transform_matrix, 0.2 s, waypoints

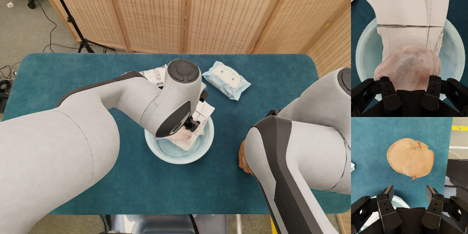R 388 -261 274, 0 -1 -100, -100 -7 0, 59. L 484 -18 139, 0 0 -100, -52 -86 0, 53. Camera 229 -11 849, 36 1 -93, 6 -100 1
right matrix: 0.067 -0.998 -0.001 0.388 -0.998 -0.067 -0.007 -0.261 0.006 0.002 -1.000 0.274; gripper: 0.059
left matrix: 0.856 -0.517 -0.004 0.484 -0.517 -0.856 -0.003 -0.018 -0.002 0.005 -1.000 0.139; gripper: 0.053

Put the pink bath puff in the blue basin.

left matrix: 0.856 -0.517 -0.004 0.484 -0.517 -0.856 -0.006 -0.018 0.000 0.007 -1.000 0.135; gripper: 0.013
